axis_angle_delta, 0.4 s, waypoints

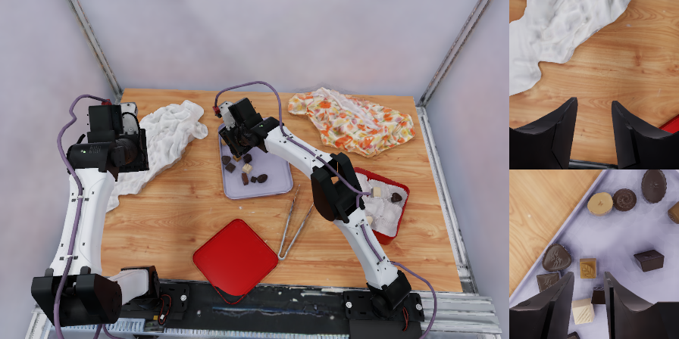R 461 106 64, 45 49 -75, 74 -67 1, 30. L 288 335 240, 63 7 -77, 12 -99 0, 32. Camera -168 14 976, 51 3 -86, 4 -100 -1

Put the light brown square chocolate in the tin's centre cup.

right position: -0.2 -0.1 -1.6; rotation: -0.59 0.81 0.01 1.4; gripper: 2.9
left position: 0.0 0.0 0.0; gripper: 3.1
